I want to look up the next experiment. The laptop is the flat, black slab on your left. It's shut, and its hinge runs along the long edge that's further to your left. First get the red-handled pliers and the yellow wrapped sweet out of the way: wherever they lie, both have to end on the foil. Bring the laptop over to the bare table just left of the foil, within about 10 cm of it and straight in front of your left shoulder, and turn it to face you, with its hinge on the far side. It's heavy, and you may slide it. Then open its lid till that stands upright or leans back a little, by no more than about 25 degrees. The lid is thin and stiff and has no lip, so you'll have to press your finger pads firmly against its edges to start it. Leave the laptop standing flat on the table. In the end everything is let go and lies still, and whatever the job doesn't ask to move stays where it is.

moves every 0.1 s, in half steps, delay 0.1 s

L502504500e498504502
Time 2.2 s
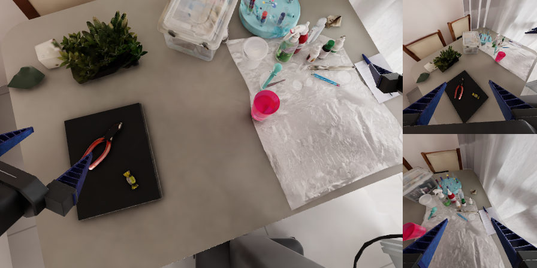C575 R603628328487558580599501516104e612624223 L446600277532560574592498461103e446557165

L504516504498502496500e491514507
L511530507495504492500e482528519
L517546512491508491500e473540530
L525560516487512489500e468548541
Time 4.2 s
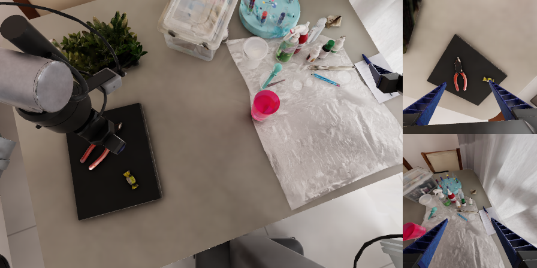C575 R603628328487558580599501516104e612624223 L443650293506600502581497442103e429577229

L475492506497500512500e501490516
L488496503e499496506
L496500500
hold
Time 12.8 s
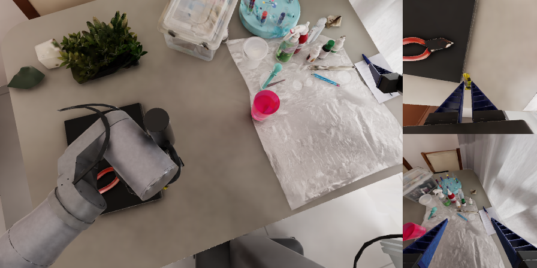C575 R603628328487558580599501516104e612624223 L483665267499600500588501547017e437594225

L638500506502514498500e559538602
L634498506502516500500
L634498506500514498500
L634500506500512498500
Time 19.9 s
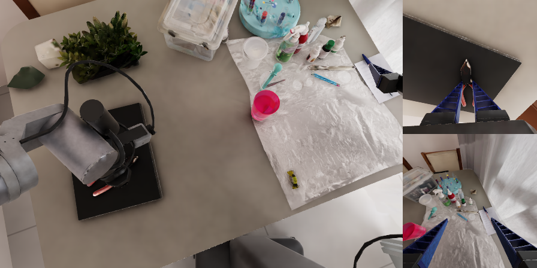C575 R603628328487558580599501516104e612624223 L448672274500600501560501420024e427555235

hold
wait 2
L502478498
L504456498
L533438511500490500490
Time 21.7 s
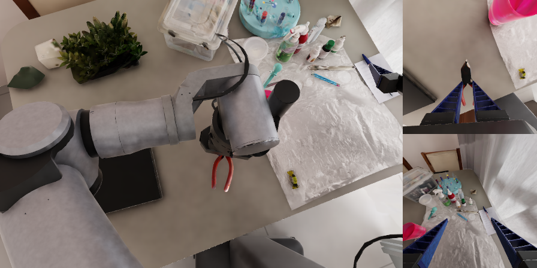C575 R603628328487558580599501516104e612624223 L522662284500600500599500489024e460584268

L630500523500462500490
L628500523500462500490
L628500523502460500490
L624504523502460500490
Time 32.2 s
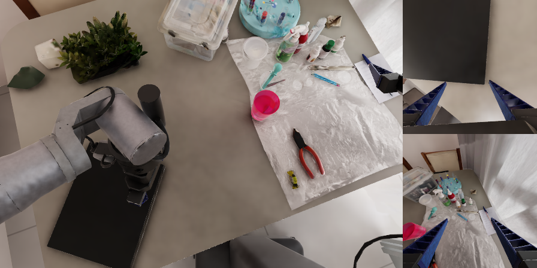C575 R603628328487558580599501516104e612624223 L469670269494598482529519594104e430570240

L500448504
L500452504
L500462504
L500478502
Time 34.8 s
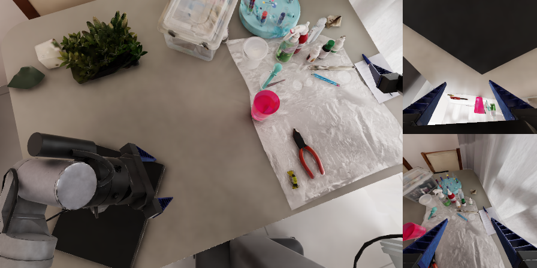C575 R603628328487558580599501516104e612624223 L469666265539591511448513584104e441594191

L367502414493440511500e549478394
L364496398491442515500e551470402
L371488388490448517500e550464414
L382480383488452519500e549462426
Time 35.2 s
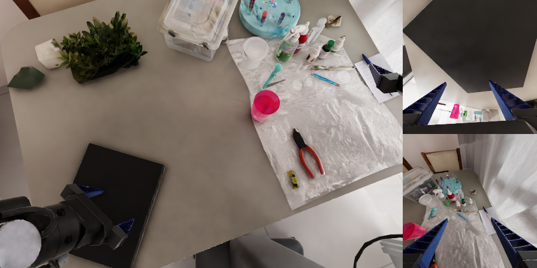C575 R603628328487558580599501516104e612624223 L443665245524595519418510556104e451589172

L396474385488458519500e546462438
L413470394490466517500e541464449
L432472410493472513500e536470461
L452478432493480511500e527478472
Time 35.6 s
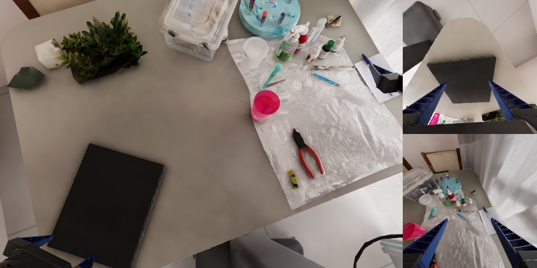C575 R603628328487558580599501516104e612624223 L426660227509598517407503536104e458583162

L474486458495488506500e515486485
L490494481e507494493
L499498494
hold
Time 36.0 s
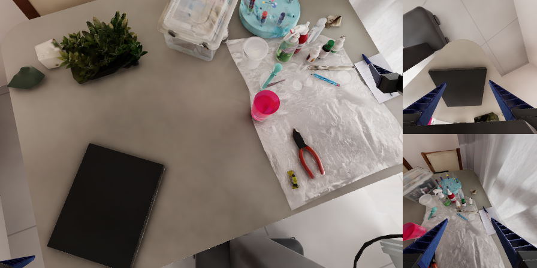C575 R603628328487558580599501516104e612624223 L421658220505599515404500529104e461581159

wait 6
L500524500
L500548500
L504570502
L504578502
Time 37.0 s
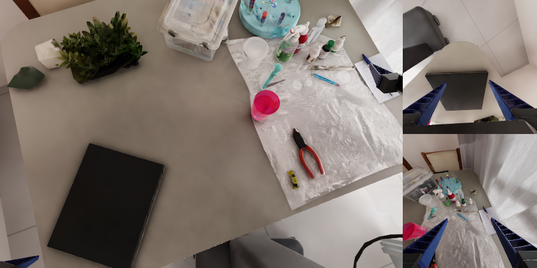C575 R603628328487558580599501516104e612624223 L421665219504599515404500528104e462584160

L504568502
L504552502
L502530504
L503512508
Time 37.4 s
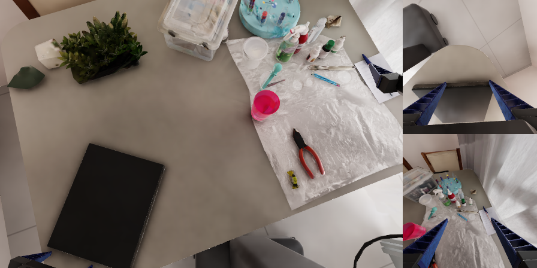C575 R603628328487558580599501516104e612624223 L421676219505599515404500528104e463589162

L503504510
L503502510
L503500512
L503498512
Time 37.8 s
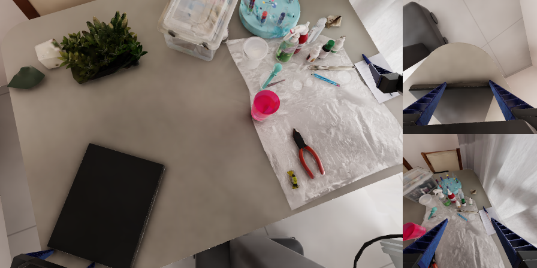C575 R603628328487558580599501516104e612624223 L422676221505599515404500528104e462590163

L503496512
L503496512
L503496514
L504496518
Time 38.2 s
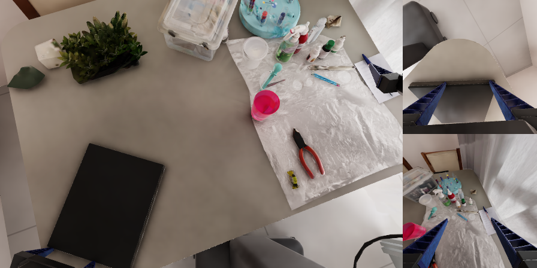C575 R603628328487558580599501516104e612624223 L422676222504599514404500528104e462590163

L504496522
L506496527504504500500
L503496536504508500500
L500496544504510500500
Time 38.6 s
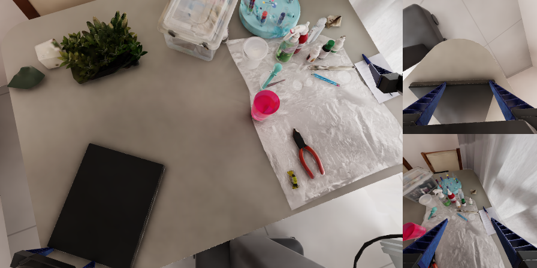C575 R603628328487558580599501516104e612624223 L422675222504599512404500528104e461590164

L500496550506512499500
L502496548506512499500
L502496550506514499500
L502496550504514498500
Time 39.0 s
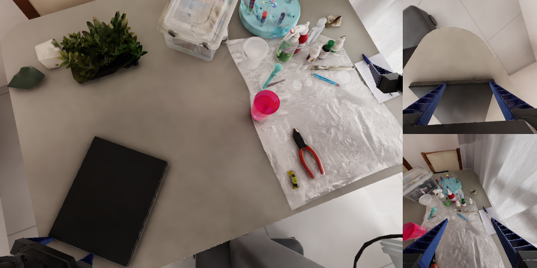C575 R603628328487558580599501516104e612624223 L421675229505599512407500536104e456591168

L503496552504516498500
L505496555504516500500
L505498557504516498500
L505498557504516498500
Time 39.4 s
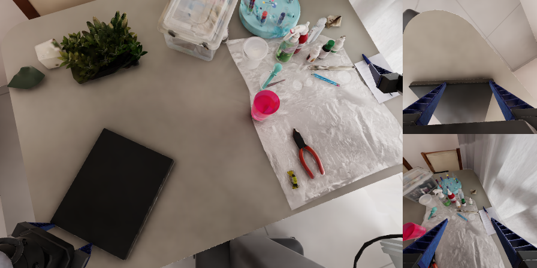C575 R603628328487558580599501516104e612624223 L420675235506599511410501544104e452592173

L507498559506518499500
L509498559506518499500
L511498559504518498500
L511496557504518498500
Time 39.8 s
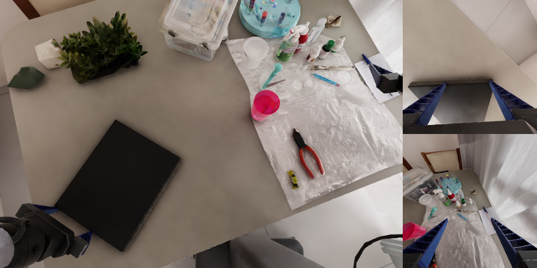C575 R603628328487558580599501516104e612624223 L420675244507599511416500554104e447593179

L513496557504518498500
L513498555504518498500
L517498558504518498500
L517496556504518498500
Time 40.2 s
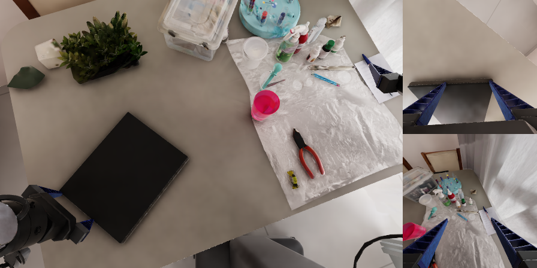C575 R603628328487558580599501516104e612624223 L421675251508599510421500562104e443593185

L519496556504518498500
L517496554504518498500
L519498554504518498500
L521498554502518496500
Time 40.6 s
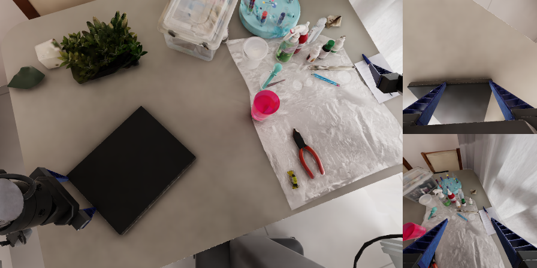C575 R603628328487558580599501516104e612624223 L423675259509599510429500570104e440594192

L524496552502518496500
L526496552504516498500
L526496550504516498500
L528496551504518496500
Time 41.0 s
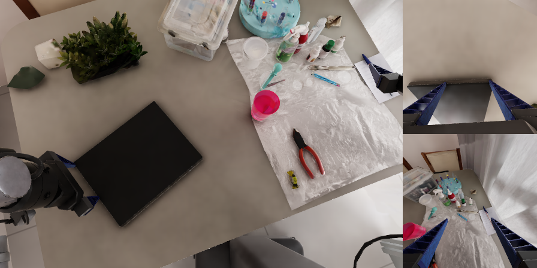C575 R603628328487558580599501516104e612624223 L426675268511599508438500578104e438595200

L528496551502518496500
L530498549502518498500
L530498549504518498500
L532496547504516496500
